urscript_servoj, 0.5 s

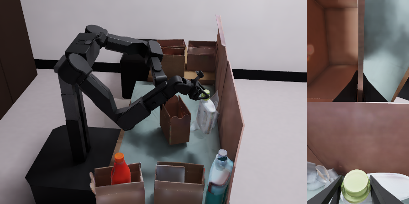R joints -49 10 14 -81 -20 -2 62, 665 -165 308, 88 20 -44, 22 -98 -1, 45. L joints 71 -14 -89 89 72 6 -71, 434 -56 125, 9 -23 -97, -94 -35 0, 4. Camera 542 -1551 1193, -9 82 -56, 99 10 0
servoj([-0.8570, 0.1683, 0.2389, -1.4078, -0.3564, -0.0316, 1.0895]) # right
rq_move(140) # right
servoj([1.2409, -0.2486, -1.5583, 1.5513, 1.2548, 0.1013, -1.2426]) # left
rq_move(246) # left

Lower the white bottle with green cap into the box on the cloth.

servoj([-0.8905, 0.1732, 0.2475, -1.4468, -0.3693, -0.0333, 1.0685]) # right
rq_move(255) # right
servoj([1.2210, -0.2124, -1.5958, 1.4937, 1.2421, 0.0923, -1.2045]) # left
rq_move(218) # left
